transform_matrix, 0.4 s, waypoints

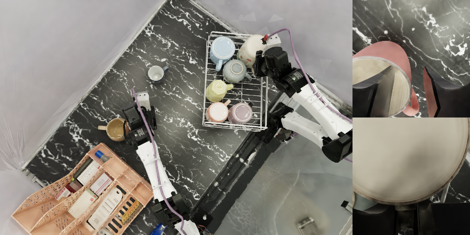R 232 -418 126, 53 -46 -71, -65 -76 0, 14. L 453 55 79, 31 -36 -88, -72 -70 3, 37. Camera 278 68 1057, 9 -10 -99, -78 -62 0
right matrix: 0.541 -0.653 0.530 0.232 -0.466 -0.757 -0.457 -0.418 0.700 0.000 -0.714 0.126; gripper: 0.014
left matrix: 0.624 -0.716 0.313 0.453 -0.621 -0.697 -0.358 0.055 0.475 0.029 -0.880 0.079; gripper: 0.037

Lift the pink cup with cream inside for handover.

right matrix: 0.534 -0.659 0.530 0.233 -0.463 -0.752 -0.469 -0.423 0.707 0.005 -0.707 0.104; gripper: 0.001
left matrix: 0.633 -0.708 0.315 0.453 -0.609 -0.706 -0.363 0.054 0.479 0.038 -0.877 0.078; gripper: 0.038
